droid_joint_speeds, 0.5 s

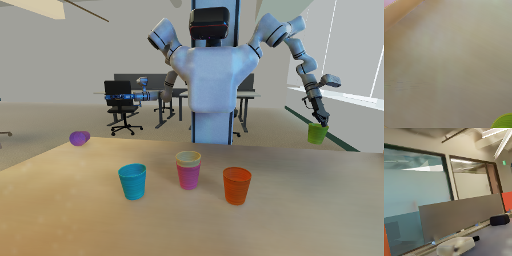R joints -77 107 -106 -66 -145 77 209, -57 -549 230, 63 -77 2, -76 -63 -17, 63. L joints 76 -61 112 80 -9 47 -66, -48 511 125, 59 14 -79, 46 -87 19, 2. Camera 835 38 341, -95 -15 -28, -15 99 0

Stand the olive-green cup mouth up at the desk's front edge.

[0.00, 0.00, 0.00, 0.00, 0.00, 0.00, 0.00, 0.00, 0.05, 0.02, 0.01, 0.01, -0.06, -0.03, 0.05, 1.00]
